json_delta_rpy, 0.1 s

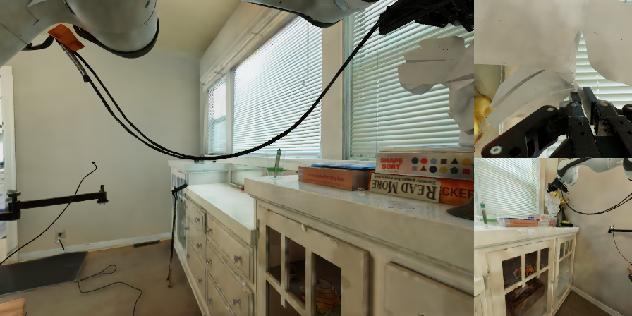R 860 -374 369, 86 -28 -42, 31 95 -1, 11. Camera 187 -447 114, 62 78 -3, 78 -62 -1

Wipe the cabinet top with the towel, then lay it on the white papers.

{"arm": {"position": {"x": 12.6, "y": 17.9, "z": -21.5}, "rotation": {"roll": 0.2, "pitch": 0.5, "yaw": 2.0}, "grip": 0.00}}
